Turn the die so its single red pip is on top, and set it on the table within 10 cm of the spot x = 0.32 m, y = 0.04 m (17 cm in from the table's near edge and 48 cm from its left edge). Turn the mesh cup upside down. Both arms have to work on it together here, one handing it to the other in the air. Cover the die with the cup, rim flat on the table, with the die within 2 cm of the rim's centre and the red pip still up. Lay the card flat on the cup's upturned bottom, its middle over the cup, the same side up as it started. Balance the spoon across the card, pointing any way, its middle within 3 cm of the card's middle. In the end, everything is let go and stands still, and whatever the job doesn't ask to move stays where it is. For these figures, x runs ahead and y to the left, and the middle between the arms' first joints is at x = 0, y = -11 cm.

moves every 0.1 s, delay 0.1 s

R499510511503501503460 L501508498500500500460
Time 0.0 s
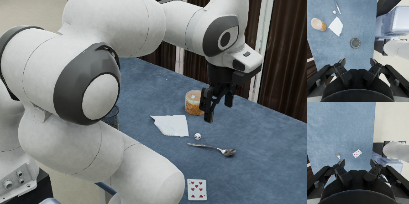C535 R543668482501600499435499424085e465583394 L449668565500600500435500424085e370583476

R499521522505502505460 L502517496500500500460
R500522521505502505462 L503517496500500500460
R500521521505502505471 L505518496500500500460
R498518523506502506479 L505518495500500500468
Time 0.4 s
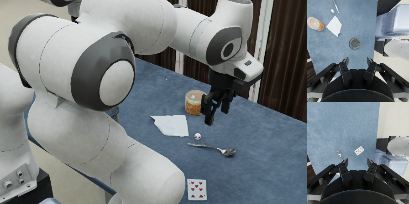C535 R543675489495600505433500426061e471580399 L449673564500600500434500425059e371583476

R497525528507502507488 L505525493500500500477
R500520520504501505500 L504518496500500499486
R500517519505501504500 L504516497
R498517522506502506500 L504518496
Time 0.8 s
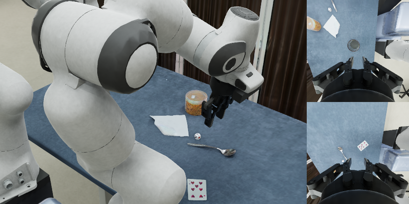C535 R543683498488598513431501428044e479577406 L450681562500600500434500425032e372582478

R498526529507503507500 L505527493
R500521520504502505500 L505519495
R500516520505501504500 L505516496
R498517523506502506500 L504518495
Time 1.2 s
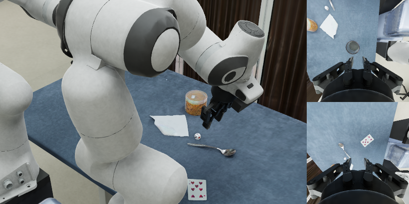C535 R543691506482596521428501430044e487575414 L451689560500600500434500425032e374581480

R499527528507502507500 L505526493
R501521520504501504500 L504519496
R499515521505502504500 L504515497501500500500
R498516523507503506500 L504518495
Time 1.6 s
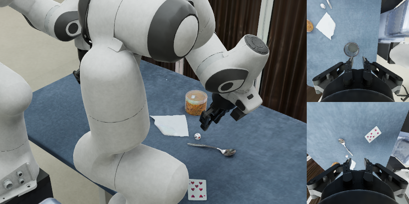C535 R543699516476592529426502433044e496575427 L452697558500600500434500425032e378579484

R499527528508502507500 L505526493
R502522520504501504500 L504519495
R500515521505502505500 L504512498
R498516524507503506500 L503510497
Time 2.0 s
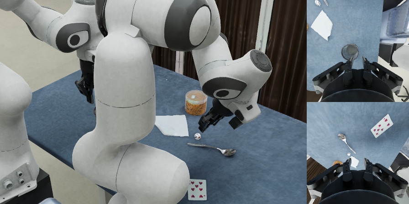C535 R543707525470588538424502435044e502578439 L453704555500600500434500425032e382577488

R498527528508502508500 L503515496
R500522520505501505500 L503512497
R500515522505501504500 L502504499
R499515522506502504500
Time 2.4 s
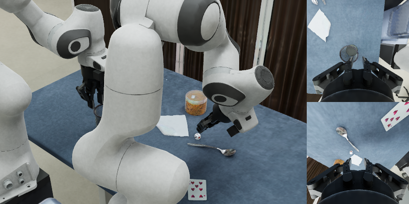C535 R543716533465582545422501437044e506582449 L454709554500600500434500425032e384576490

R498523524505502505500
R500522520504502505500
R501507512503501503500
R501504509503500502500
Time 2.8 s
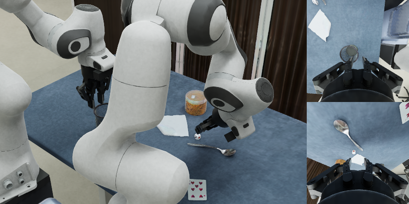C535 R542723541461577551420500440044e511587457 L454709554500600500434500425032e384576490

R499508508502501502500
R499510511503501502500
R500509509503500502500
R500504507
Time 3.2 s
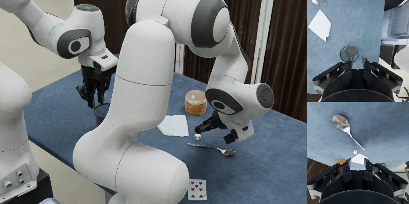C535 R542726544460574554420500440044e513589460 L454709554500600500434500425032e384576490

R500505506502501502500
R499506506
R499506506502500501500
R500504506
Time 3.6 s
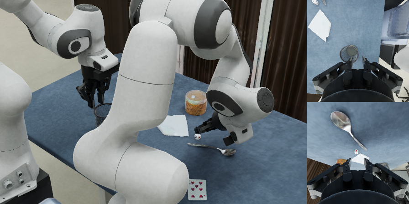C535 R542728546459572556419500441044e514591463 L454709554500600500434500425032e384576490

R501502504
hold
hold
hold
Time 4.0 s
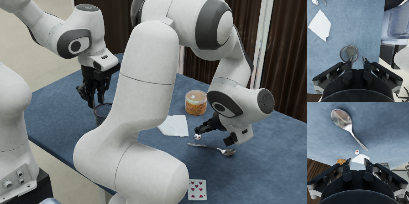C535 R542729547459572556419500441044e515592464 L454709554500600500434500425032e384576490

hold
R498510505500500501486 L500510501
R496519508500499501486 L500519501
R497517507500498500489 L500518501
R498512506 L501516501
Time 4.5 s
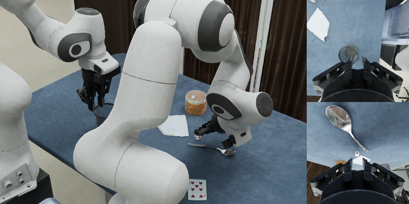C535 R541734549457571556420499440031e517595466 L454713554500600500434500425032e387575493

R499507505 L501513502
R496511505 L500518501
R497512504 L499516501
R499506504 L500510502
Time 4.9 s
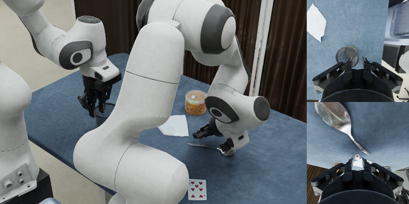C535 R540738551457571556421500439030e518598470 L454719554500600500434500425032e393575499

R500503502 L500508502
R499504501 L499509501
R499505502 L499509501
R499504502 L499508501
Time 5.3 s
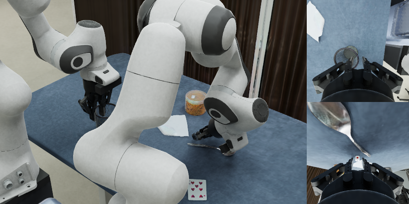C535 R540739551457571556420500439030e518599471 L454722554500600500434500425032e396574502

R499503502 L500508501
L500505501
L500502502
hold
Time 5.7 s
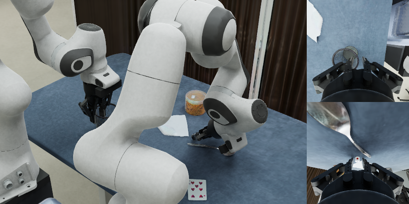C535 R540740552457571556420500439030e519600471 L454724554500600500434500425032e399575504

hold
hold
hold
hold
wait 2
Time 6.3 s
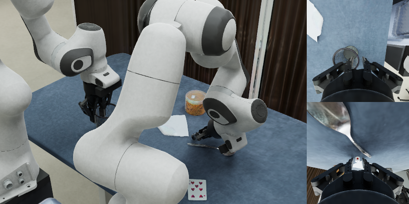C535 R540740552458571556420500439030e519600471 L454724555500600500434500425032e399575504

hold
R500500500500500500470 L500500500500500501469
R501499500500500500470 L499500500500500501469
R500499500500500500473 L500500500500500500472
R500499500500500500481 L500499500500500500481
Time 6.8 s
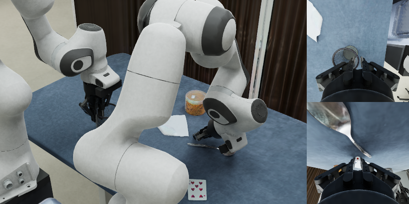C535 R540740552458571556420500440017e518600471 L454724555499600500434500425015e399575504

R499500500500499501485 L500500500500500500490
R500500499500500501485 L499501498499500500493
R501500499500500500485 L499501498499500500493
L499501498499500500493
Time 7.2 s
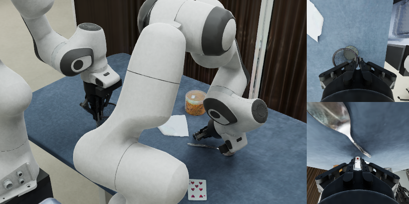C535 R540740552457571556420499439016e519600472 L454724555500600500434500425007e399575504

L499501498
L499501498
L499501498
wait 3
R497493500495503500490 L499495499
R494486499490505499490 L500489499499500499493
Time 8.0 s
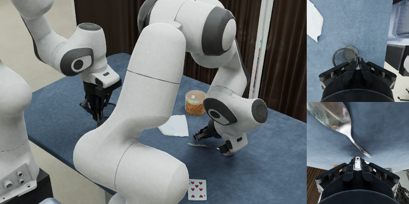C535 R540740552458572555420499440016e518599471 L454724555500600500434500425007e398575504

R486481498485507497490 L500480500498500496493
R481481496482508497490 L501474503498500494493
R480491493481509498490 L497475505497499494493
R482495494482509498490 L495476508496499494493
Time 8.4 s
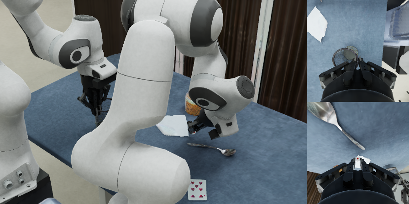C535 R534733551465583544414489451016e509593468 L454717554504600496434500425007e390575498

R481500494482509498490 L492479513495500492493
R477500493482509497490 L490479515495500491493
R475500494482509497490 L488480517496499491493
R477500493482509497490 L488481517496499492493
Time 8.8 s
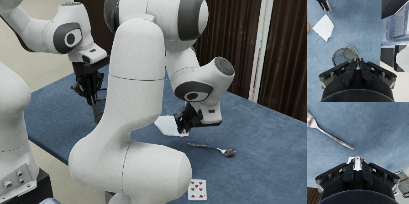C535 R525733549471592526408480467016e501591468 L450709559514598488435500424007e381576495

R479500493481509498490 L488481517495500492493
R479499494481509498490 L488481518495500492493
R478499495482509497490 L487480518496499492493
R477501495482509497490 L487480517496499492493
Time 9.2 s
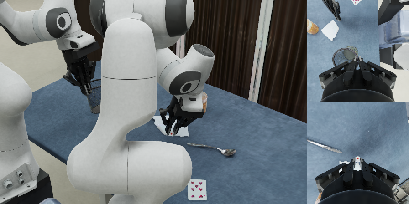C535 R513733547475597503404475488016e493591469 L444702566526594480436501423007e376577494

R478501494482509497490 L487480516496499492493
R479500495482509497490 L487480518495499492493
R479499496482509497490 L486480518495499492493
R477500495481509497490 L486481518495500492493
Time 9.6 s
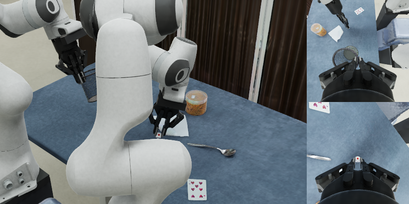C535 R504733545476596484403476505016e489593472 L440695571535590474437502422007e374578494

R478500496481509497490 L486482518496500492493
R479500496482508497490 L487482518496499492493
R479500496483508497490 L487482517496499493493
R478500496482509497490 L488483516496500493493
